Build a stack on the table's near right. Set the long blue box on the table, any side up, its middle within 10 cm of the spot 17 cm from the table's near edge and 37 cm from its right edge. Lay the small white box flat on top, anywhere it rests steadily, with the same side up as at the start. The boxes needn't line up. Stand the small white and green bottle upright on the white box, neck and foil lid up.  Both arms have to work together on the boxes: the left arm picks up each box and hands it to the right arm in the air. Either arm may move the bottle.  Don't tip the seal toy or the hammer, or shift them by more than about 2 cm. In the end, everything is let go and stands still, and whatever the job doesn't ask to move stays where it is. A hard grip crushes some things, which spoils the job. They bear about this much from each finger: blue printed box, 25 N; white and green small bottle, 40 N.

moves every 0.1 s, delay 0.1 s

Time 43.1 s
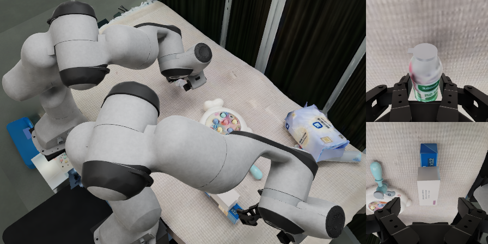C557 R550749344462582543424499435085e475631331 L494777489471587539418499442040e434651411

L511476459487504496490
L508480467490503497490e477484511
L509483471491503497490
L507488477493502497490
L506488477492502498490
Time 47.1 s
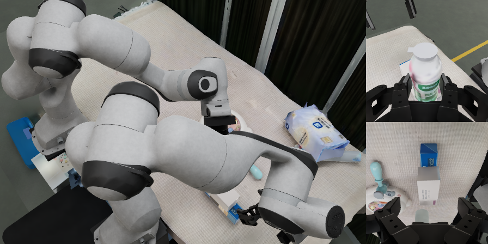C557 R550749344462582543424499435085e475631331 L530751372506562422401496490040e426645412

L508500482494501497490
L504498491496501498490e503506492
L503500493497501499490e504506492
L504500491497501499490
L504500488497501498490
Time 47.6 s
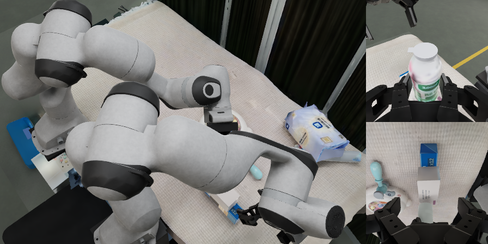C557 R550749344462582543424499435085e475631331 L532751366506557418400498491040e429648408

L504501491497501498490
L504500492497501499490
L503500492497501499490
L504500493
L502500495
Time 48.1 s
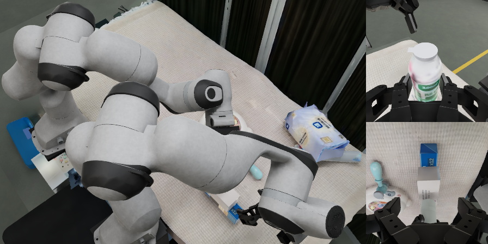C557 R550749344462582543424499435085e475631331 L533751363506554416400499492040e430650407

L502500497
L501500498
L501500498
hold
hold
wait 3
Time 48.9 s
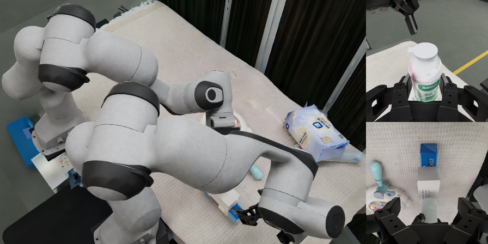C557 R550749344462582543424499435085e475631331 L533751362506553416400499492040e430651407

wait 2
L500504500
L501507500
L501509500
L501507500
L500506500
L500506500
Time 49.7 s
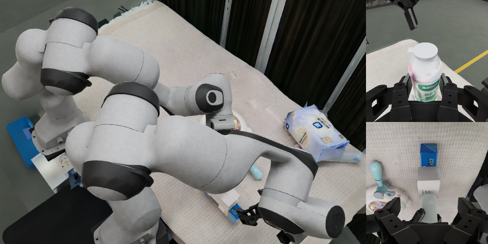C557 R550749344462582543424499435085e475631331 L533754362506554416400500492040e432652405

L500507500
L500504500
hold
hold
hold
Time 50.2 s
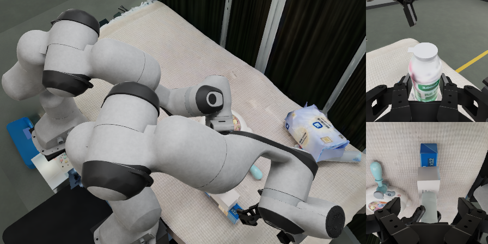C557 R550749344462582543424499435085e475631331 L533756362506553416400500492040e432653405

L500500500500501500540
L500500500500501500540
L500500500500500500540
L500501501500500500537
L500500500500500500529
